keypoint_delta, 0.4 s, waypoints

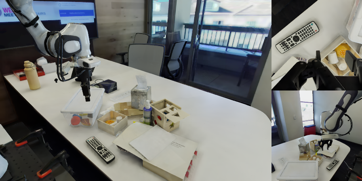R -244 391 742, 0 100 -1, -20 1 98, 49. Camera 649, 0 43 90, 100 1 0

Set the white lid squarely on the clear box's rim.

R504485478498500506497500496
